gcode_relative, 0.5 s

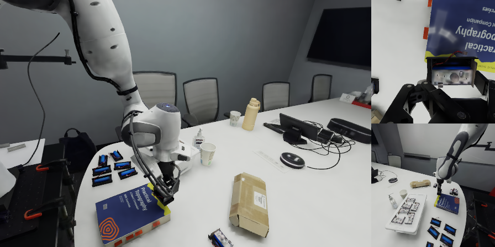R 508 -153 120, -1 0 -100, -22 98 0, 70. Camera 293 -611 664, 47 76 -45, 87 -49 8

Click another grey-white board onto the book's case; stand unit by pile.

G91 G1 X51.1 Y-47.0 Z-11.0 A0.2 B0.0 C-3.5 S29.9
